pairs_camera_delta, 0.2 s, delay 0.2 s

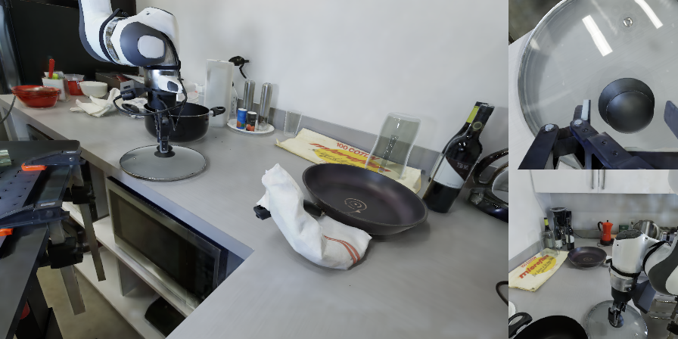R -272 -70 744, -15 89 42, -41 -45 80, 73. Camera 352, 13 -89 -43

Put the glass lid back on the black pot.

position x=+3 y=+8 z=+9 rotation rx=+0.5 ry=+0.1 rz=-1.1 grip=-1
